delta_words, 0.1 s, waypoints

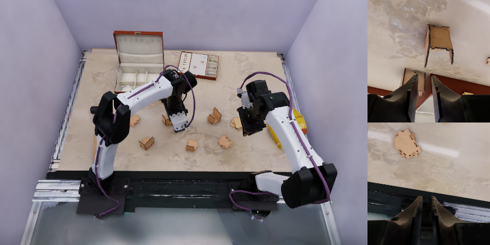R 259 801 383, -5 97 23, 97 0 22, 13. L -34 863 521, 1 100 2, -94 1 -34, 21. Camera 960, 2 88 47, 100 -2 0

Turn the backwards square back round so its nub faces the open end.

R left 1 up 1 away 1 tipaway 0 close 1 L left 3 down 4 near 3 tipnear 1 cw 1 tipleft 1 open 1
